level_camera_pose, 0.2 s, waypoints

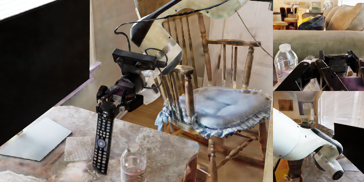R -80 492 773, -42 5 -90, -91 -2 42, 47. Camera 702, 0 49 87, 100 0 0
R480623443458505410409498542047

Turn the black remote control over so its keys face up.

R480627453456498410410500544007
